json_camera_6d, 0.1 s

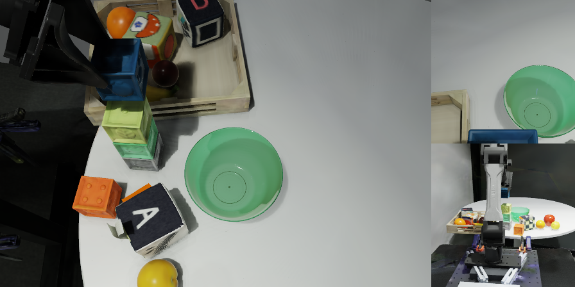R -137 -96 379, 81 26 53, 0 90 -43, 50. Camera 543, -1 -43 -90
{"arm": {"position": [-0.137, -0.096, 0.379], "rotation": [0.592, -0.343, -0.729, -0.005, 0.904, -0.428], "gripper": 0.050}}

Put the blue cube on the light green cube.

{"arm": {"position": [-0.144, -0.082, 0.385], "rotation": [0.597, -0.314, -0.739, -0.056, 0.902, -0.428], "gripper": 0.010}}
